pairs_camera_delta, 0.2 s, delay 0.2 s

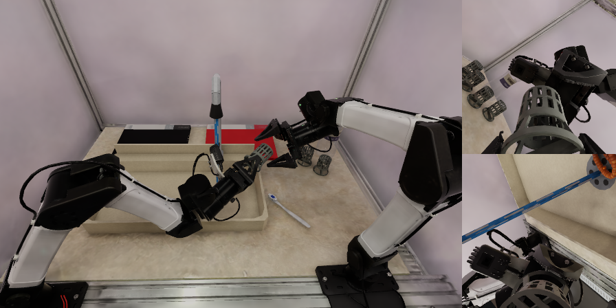R 99 -7 644, -89 40 21, 45 81 37, 86. L 60 25 624, 69 -63 36, 22 -29 -93, 57. Camera 638, 2 -75 -66

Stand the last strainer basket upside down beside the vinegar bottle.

R: position x=-7 y=+4 z=+0 rotation rx=+1.2 ry=+0.5 rz=+0.1 grip=+1 | L: grip=-41
